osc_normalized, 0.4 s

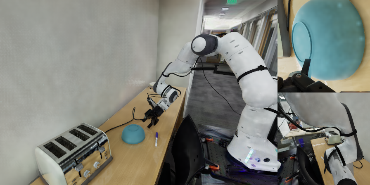R 561 -130 58, 50 65 -58, -31 -49 -82, 87. Camera 317 685 621, 32 -88 -34, -94 -34 0

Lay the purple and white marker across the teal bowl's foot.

[-0.187, 0.045, 0.077, -0.260, -0.164, 0.552, 0.13]
